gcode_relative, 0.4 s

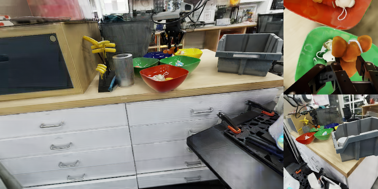R 535 117 156, -3 1 -100, 89 45 -2, 31. Camera -96 574 309, 82 -33 -48, -41 -91 -8

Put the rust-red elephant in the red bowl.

G91 G1 X-34.6 Y47.2 Z-1.7 A-0.1 B0.4 C-0.5 S0.3
